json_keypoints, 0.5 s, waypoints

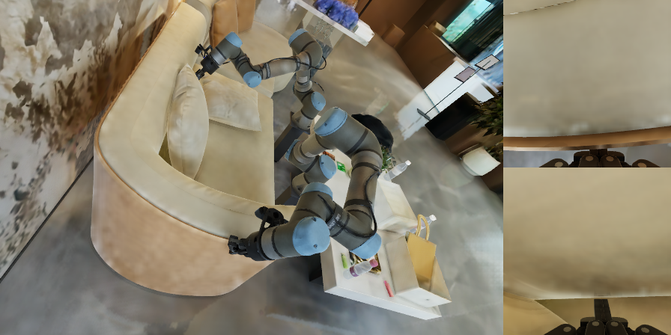R 771 135 579, 41 40 -82, 3 -91 -42, 0. L 429 901 641, 22 -21 -95, -97 -3 -22, 0. Camera 666 1246 1328, -25 -69 -68, -89 -10 44
{"right": {"points": [722.1, 87.1, 677.9, 770.9, 143.8, 583.5, 771.5, 125.7, 575.1]}, "left": {"points": [402.1, 926.3, 755.6, 418.9, 900.7, 639.2, 438.6, 901.3, 643.6]}}

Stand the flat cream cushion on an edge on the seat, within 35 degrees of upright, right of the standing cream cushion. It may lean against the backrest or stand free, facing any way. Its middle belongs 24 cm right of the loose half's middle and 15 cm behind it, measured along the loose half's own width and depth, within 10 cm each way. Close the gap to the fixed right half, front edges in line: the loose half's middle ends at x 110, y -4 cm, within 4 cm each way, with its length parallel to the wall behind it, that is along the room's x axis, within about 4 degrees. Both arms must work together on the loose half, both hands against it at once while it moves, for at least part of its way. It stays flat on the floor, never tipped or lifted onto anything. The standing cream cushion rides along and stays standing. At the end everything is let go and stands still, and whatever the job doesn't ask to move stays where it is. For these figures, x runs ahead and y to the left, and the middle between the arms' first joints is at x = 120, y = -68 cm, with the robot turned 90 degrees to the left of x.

{"right": {"points": [730.1, 77.0, 681.4, 780.9, 133.1, 587.7, 781.4, 114.9, 579.2]}, "left": {"points": [411.2, 917.9, 760.6, 428.7, 892.0, 644.3, 448.3, 892.5, 648.9]}}
